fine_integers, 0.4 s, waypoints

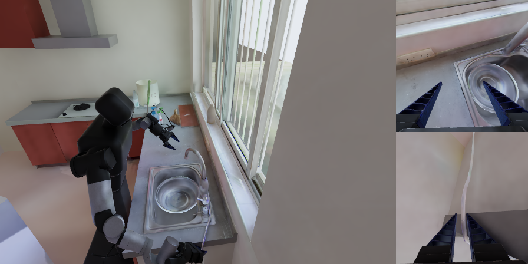R 467 -357 -39, 61 31 -73, -61 77 -18, 26. L 338 318 197, 77 -22 -60, -28 -96 -1, 103. Camera 381 -936 1048, 8 86 -51, 100 -10 0
46715,-35746,-3939,-8656,22302,951,2590,33769,31838,19718,26853,-3808,13352,10340

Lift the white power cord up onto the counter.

46619,-35445,-3951,-8709,22263,1131,0,33769,31838,19718,26853,-3808,13352,10340
